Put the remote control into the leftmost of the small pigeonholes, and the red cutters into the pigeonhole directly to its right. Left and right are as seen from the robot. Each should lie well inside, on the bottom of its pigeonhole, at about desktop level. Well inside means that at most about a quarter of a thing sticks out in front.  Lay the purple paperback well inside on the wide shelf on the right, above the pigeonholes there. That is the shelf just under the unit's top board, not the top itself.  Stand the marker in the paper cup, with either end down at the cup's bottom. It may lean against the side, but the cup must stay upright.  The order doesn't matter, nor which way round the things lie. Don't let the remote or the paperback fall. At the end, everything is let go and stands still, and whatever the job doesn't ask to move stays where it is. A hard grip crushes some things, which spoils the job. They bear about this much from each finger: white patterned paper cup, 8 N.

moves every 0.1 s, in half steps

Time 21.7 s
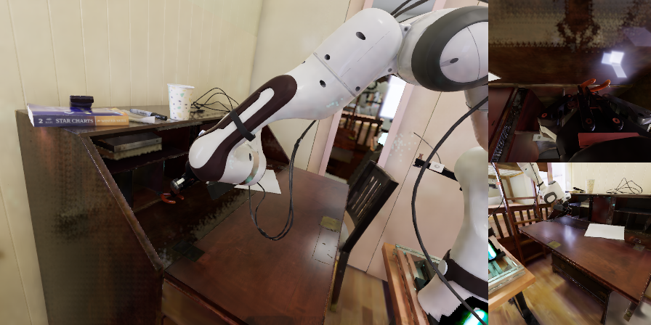C519 R459591414446580528455501410010e573479355

R416534544508502520491
R411532547508500520491
R426520534507498516491
R429518531507498514491
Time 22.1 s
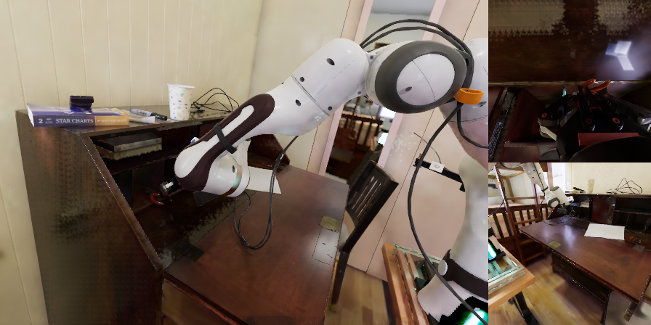C519 R449596420441575531454500411010e568489362

R430514527507496512491
R445508516506496510491
R445508516506496510491
R449508517506498510491
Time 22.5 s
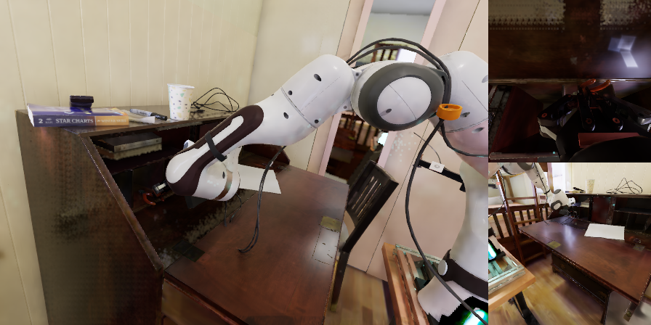C519 R443598423438572532454500411010e564497364

R448508519504498509491
R459506515504498507491
R463504516503498507491
R468504515
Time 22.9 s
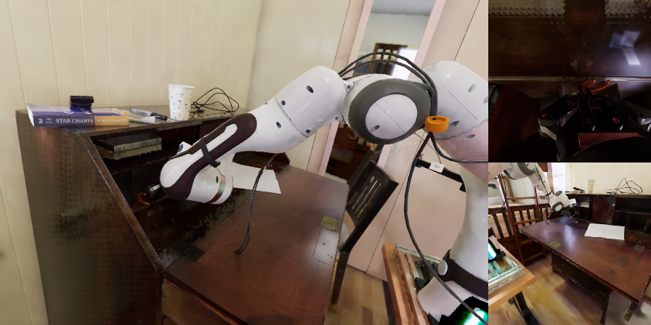C519 R438600425436570533455501411010e563502365

R470502514
R473504512501500504491
R473506510
R472506506
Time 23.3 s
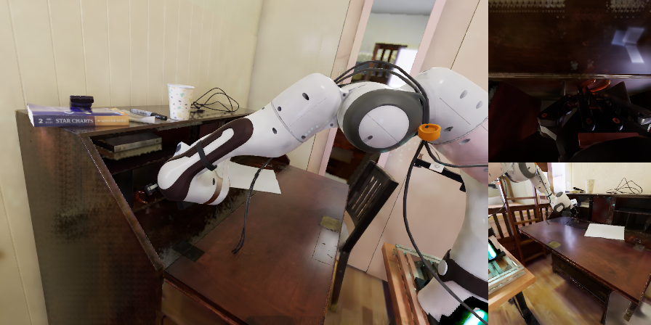C519 R435600427435568534455501411010e562506365

R475506502
R481506504
R486506505
R490506506
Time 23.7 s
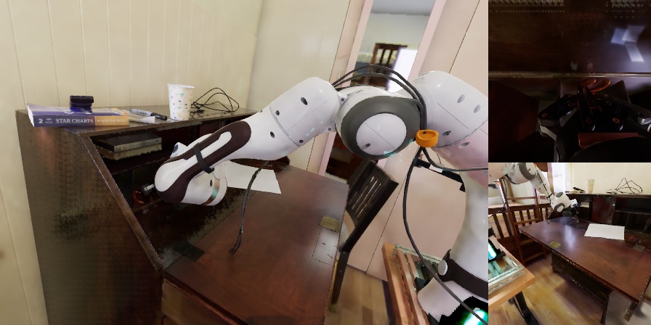C519 R433600427434568533455501411010e561508364

R494506507
R494506509
R496506509
R496506509
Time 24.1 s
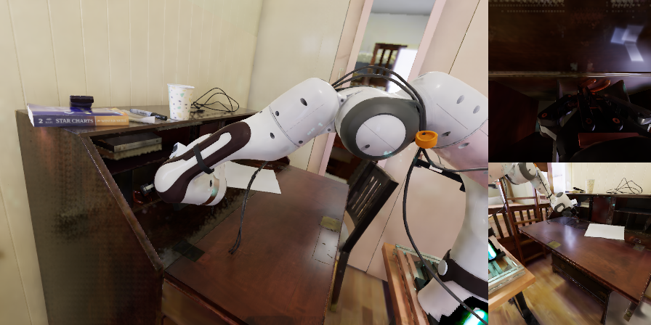C519 R432600427434568533455500411010e561508364

R498506510
R498506510
R500504510
R500504510
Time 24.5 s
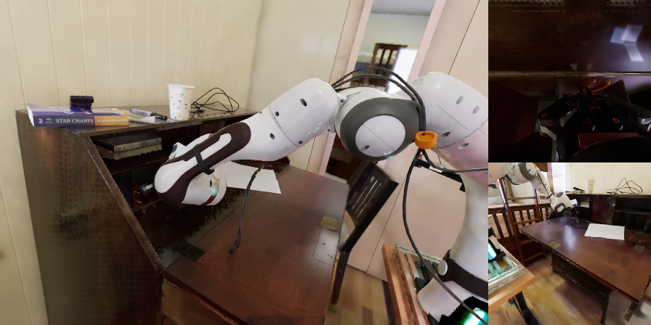C519 R432600426434568533455500411010e561509364

R500504510500500500515
R500504510500500500515
R500504510500500500515
R504504517500502500505
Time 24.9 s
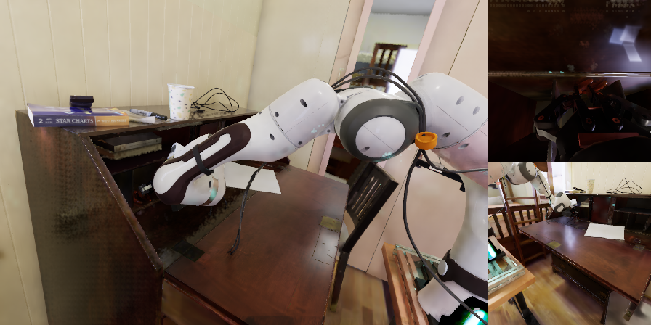C519 R431600425434568532456500410025e561509364

R506504520
R506504520
R506504520
R506504520
R506504520
R506504520
R506504520
R529482509
R550462497
R574434484
R596412469
